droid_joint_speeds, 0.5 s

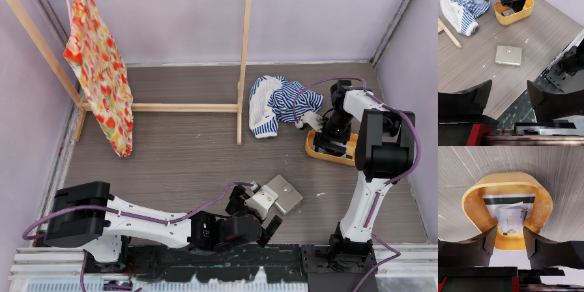R joints -5 116 79 -54 -1 -75, 353 -361 24, -1 3 -100, 94 -33 -2, 63. L joints -89 90 47 6 -38 -25, 104 -86 116, 63 -61 -48, -69 -72 1, 87. Camera -172 0 960, 50 2 -87, 0 -100 -3

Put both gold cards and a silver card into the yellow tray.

[0.00, -0.18, 0.42, -0.55, 0.01, 0.00, 0.00, 0.00, 0.00, 0.00, 0.00, 0.00, 0.00, 0.00]
